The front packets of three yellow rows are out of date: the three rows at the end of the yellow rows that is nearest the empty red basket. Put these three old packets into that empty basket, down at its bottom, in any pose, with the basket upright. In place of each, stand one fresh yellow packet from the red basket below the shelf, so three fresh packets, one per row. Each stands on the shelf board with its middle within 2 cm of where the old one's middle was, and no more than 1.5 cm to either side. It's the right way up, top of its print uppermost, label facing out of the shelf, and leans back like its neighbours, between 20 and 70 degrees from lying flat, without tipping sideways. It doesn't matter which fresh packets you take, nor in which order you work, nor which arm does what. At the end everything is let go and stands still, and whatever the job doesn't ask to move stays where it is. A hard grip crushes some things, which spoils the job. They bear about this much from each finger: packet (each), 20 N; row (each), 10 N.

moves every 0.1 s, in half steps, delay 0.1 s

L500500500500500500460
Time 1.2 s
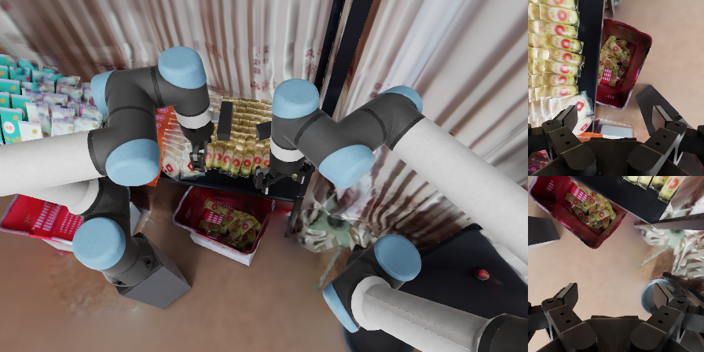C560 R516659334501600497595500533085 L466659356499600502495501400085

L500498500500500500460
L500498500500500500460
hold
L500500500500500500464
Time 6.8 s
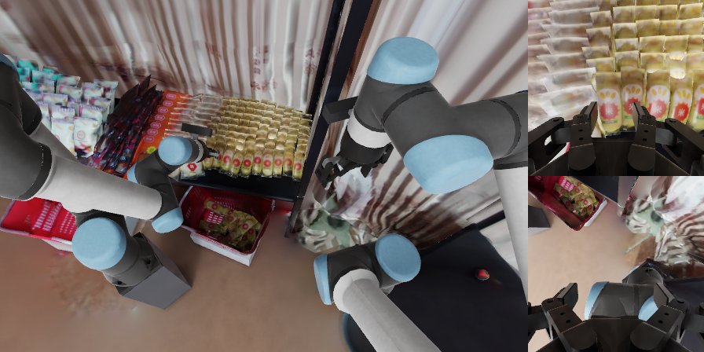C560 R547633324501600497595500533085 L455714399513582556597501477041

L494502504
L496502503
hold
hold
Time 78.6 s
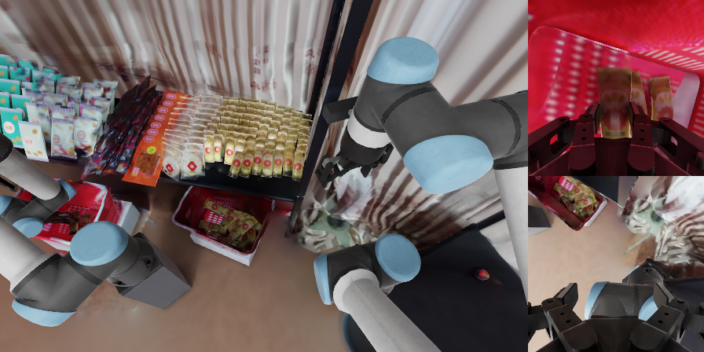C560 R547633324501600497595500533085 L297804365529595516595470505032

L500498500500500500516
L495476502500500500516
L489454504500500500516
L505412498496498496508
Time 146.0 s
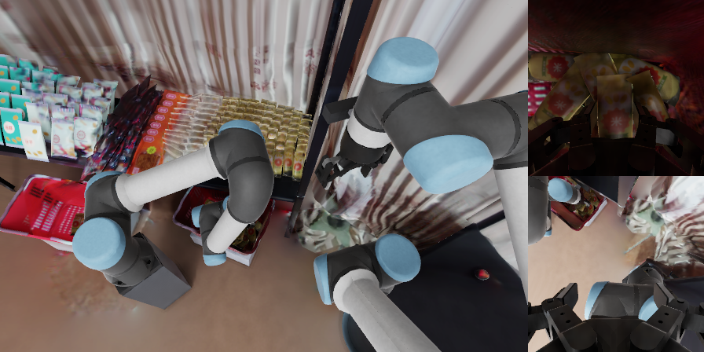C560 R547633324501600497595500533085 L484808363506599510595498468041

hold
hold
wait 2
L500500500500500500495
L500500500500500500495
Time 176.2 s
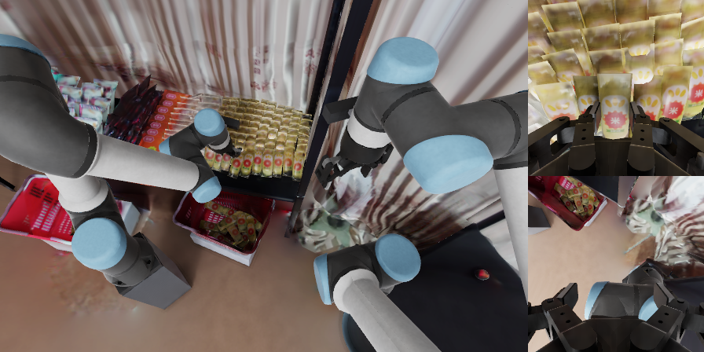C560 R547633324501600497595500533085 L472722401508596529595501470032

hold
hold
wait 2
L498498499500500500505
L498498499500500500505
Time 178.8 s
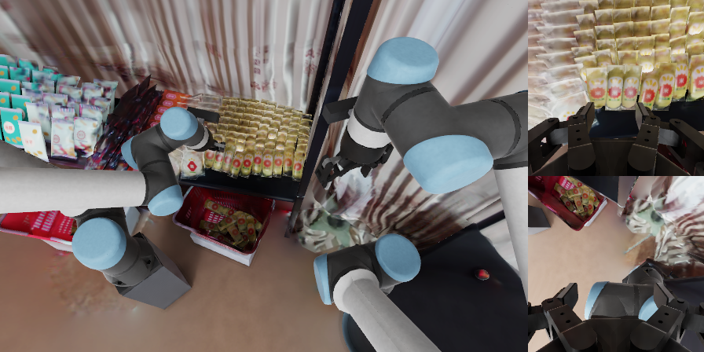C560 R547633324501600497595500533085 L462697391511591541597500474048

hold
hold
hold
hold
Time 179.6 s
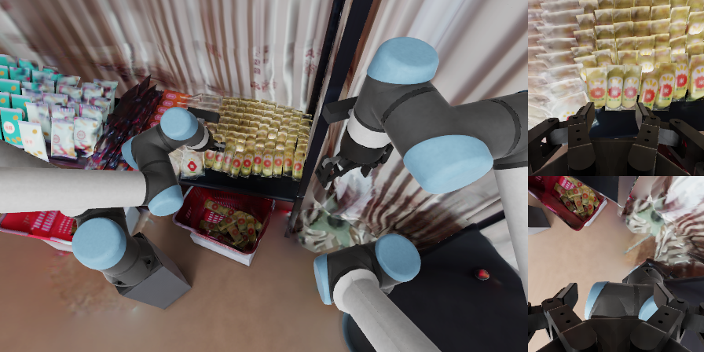C560 R547633324501600497595500533085 L462697391511591541597500474048

done
